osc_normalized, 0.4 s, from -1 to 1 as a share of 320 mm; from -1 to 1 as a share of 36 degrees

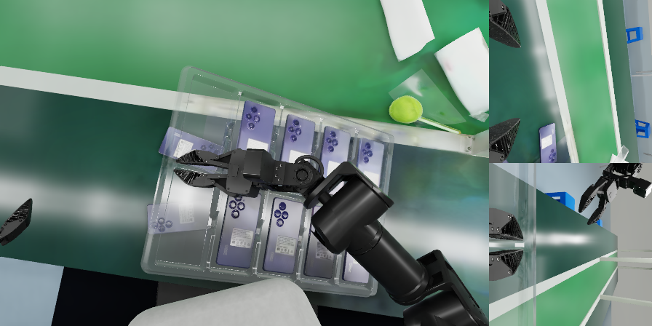R 328 121 251, 10 94 -32, 99 -10 0, 11. L 272 450 238, 76 -30 -57, -37 -93 0, 92. Camera 216 -13 1011, 16 1 -99, 6 -100 0

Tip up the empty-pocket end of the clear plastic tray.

[-0.002, -0.002, 0.002, 0.000, 0.000, 0.000, 0.99, 0.000, 0.000, 0.000, 0.000, 0.000, 0.000, -1.00]
